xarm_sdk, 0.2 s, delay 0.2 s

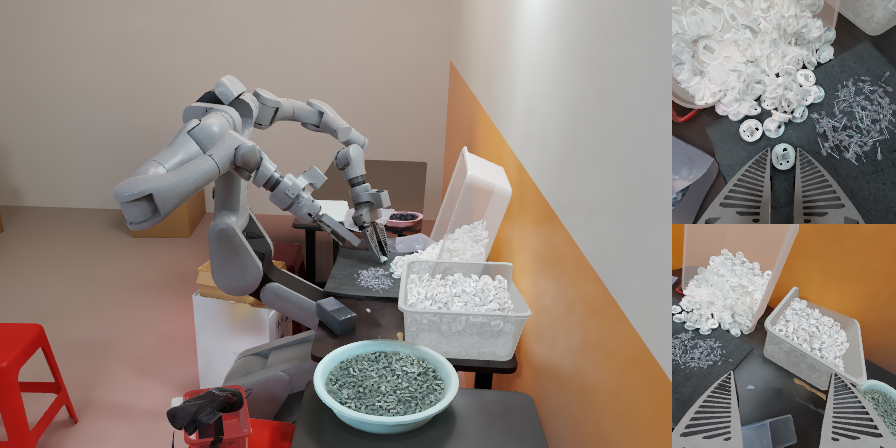R 365 -244 215, 76 6 -65, 35 -87 33, 119. L 442 116 26, 34 -25 -91, -59 -81 0, 30. Camera 492 -1764 819, -10 93 -34, 99 10 0
right.set_servo_cartesian([365.3, -243.6, 214.5, 152.8, -43.4, 41.5])
right.set_gripper_position(841)
left.set_servo_cartesian([442.0, 116.4, 25.9, 179.8, -24.7, -35.8])
left.set_gripper_position(213)

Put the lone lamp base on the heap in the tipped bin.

left.set_servo_cartesian([444.5, 117.2, 45.1, 180.4, -25.0, -36.2])
left.set_gripper_position(147)
